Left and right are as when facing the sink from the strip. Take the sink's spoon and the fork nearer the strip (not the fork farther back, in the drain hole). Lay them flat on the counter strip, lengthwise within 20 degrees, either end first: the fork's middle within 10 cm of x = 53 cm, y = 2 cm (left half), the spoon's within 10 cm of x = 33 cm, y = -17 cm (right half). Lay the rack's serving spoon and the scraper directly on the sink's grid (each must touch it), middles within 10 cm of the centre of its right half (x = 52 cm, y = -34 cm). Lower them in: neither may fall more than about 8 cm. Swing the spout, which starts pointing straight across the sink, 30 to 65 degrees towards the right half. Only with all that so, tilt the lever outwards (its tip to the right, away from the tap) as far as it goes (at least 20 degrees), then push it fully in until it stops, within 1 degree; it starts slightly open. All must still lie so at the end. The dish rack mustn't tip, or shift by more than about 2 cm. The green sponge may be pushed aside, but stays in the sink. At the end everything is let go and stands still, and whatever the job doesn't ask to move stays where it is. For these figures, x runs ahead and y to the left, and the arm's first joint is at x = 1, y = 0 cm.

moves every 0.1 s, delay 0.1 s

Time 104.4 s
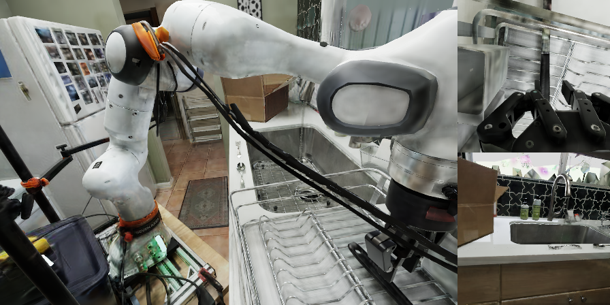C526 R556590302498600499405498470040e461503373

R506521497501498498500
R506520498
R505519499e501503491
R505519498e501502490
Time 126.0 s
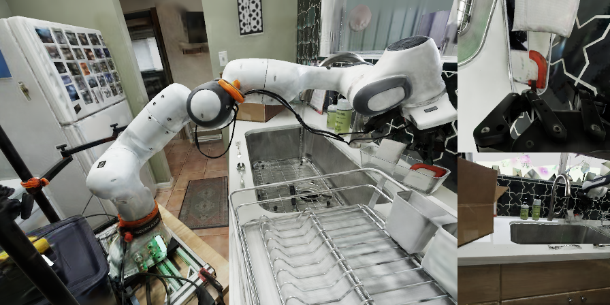C526 R635586378547588507580454539050e485534387

hold
R499498501
R499498501
R499509504497501502500
R500520508493503503500
R501528510491504504500
R503533511490504504500
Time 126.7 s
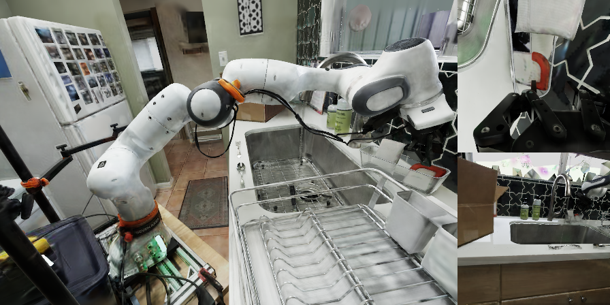C526 R633590380545589502582458539050e485535389

R505531508493503502500
R507526503495501501500
R509518499497501499500
R510511496498500498500
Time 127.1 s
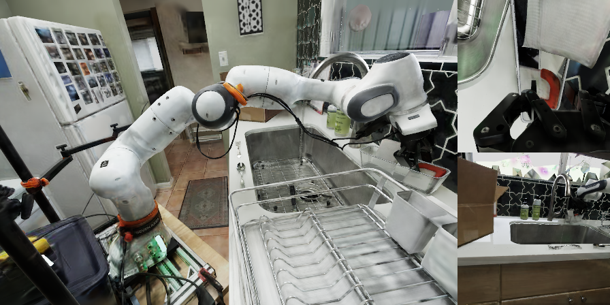C526 R632597382541591497584463539050e486537391

R511506497498500497500
R511504498498500497500
R510502498498500497484
R509500498499500497484
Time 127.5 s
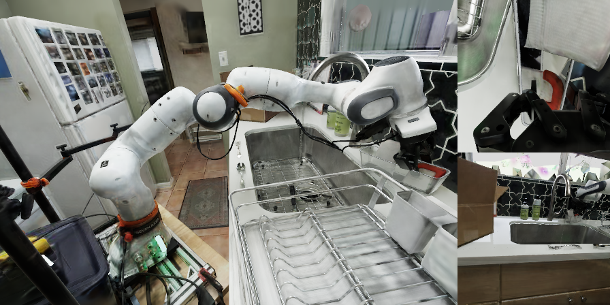C526 R633598382542591497584463539042e486538392

R509499499500500495487
R509498499501500493500
R507498500501500493491
R504497502502500494491
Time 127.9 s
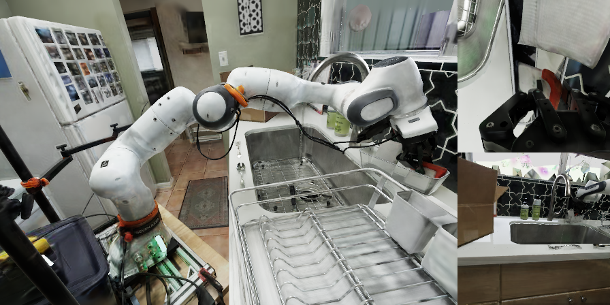C526 R635597381546589496582459539031e486537392

R501495503503499495493
R501494503503499496494
R500490502502498497494
R499486502502498498494
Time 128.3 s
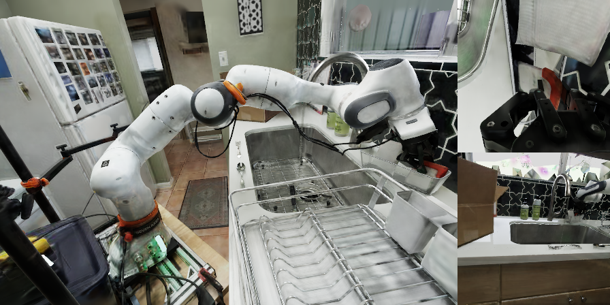C526 R635596381548588497582456537031e485535393

R500488503502498498490
R500492503501497498490
R501497503501497499490
R501500503501497499490
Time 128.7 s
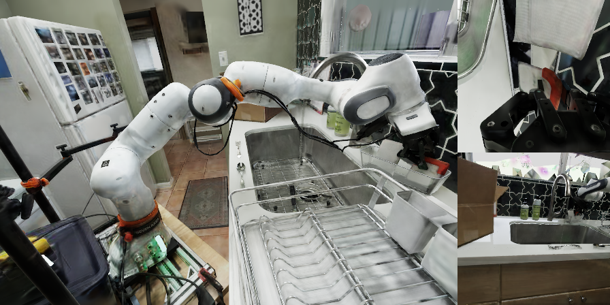C526 R634593381549587497582455537031e484533393

R502500502
R502500502501497499490
R502499502
R502499501
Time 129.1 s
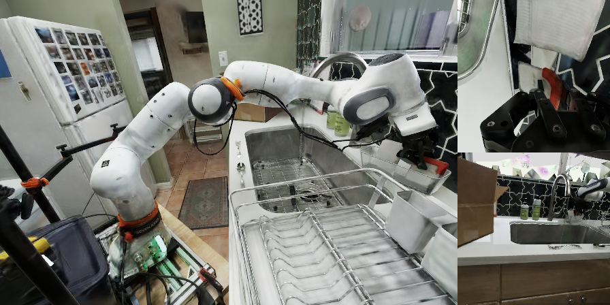C526 R634593382549587499581455538031e484533393

hold
hold
hold
hold
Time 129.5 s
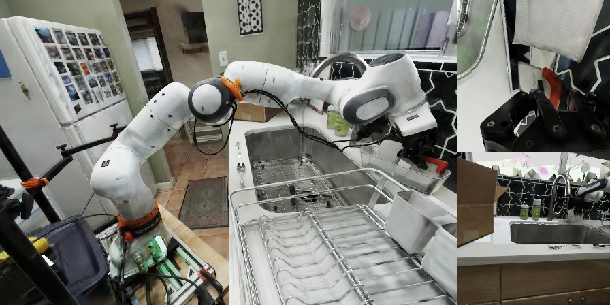C526 R635592381550587499580454538031e484532393

hold
R499481499
R498462498
R497448500498499497490
R495442503497498496490
R489449513494495491490
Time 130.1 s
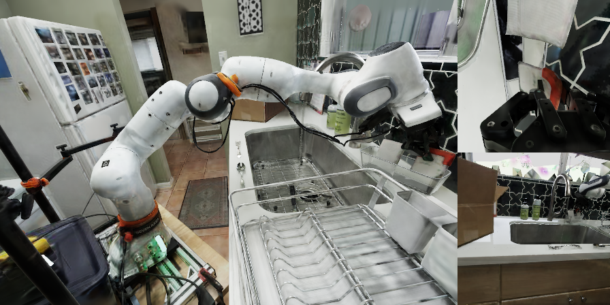C526 R636580381554584499578451539031e481528394

R484459521491493487490
R476471529488492486490
R467479534487491487490
R466487530489492490490
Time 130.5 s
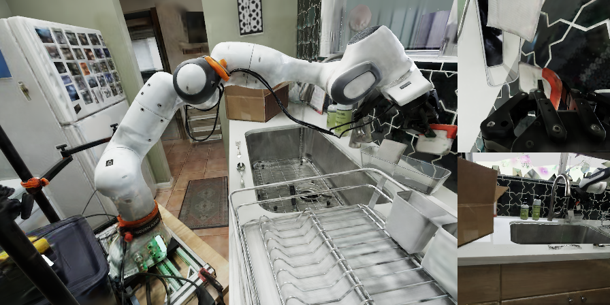C526 R634567388568573495565443550030e474518399

R459495527489492493490
R454500523487492494490
R454503522487493494490
R452511521487492497490
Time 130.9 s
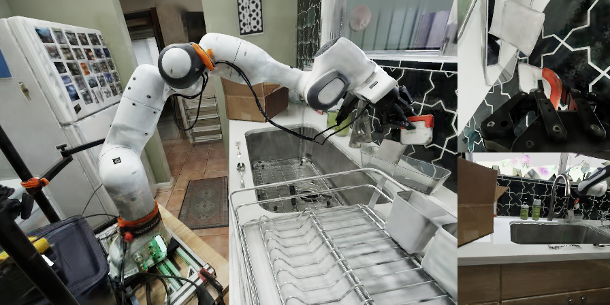C526 R624565396576565491555444563030e463509406

R451519520487492499490
R451523517487492500490
R462518512490494500490
R465520511491495501490
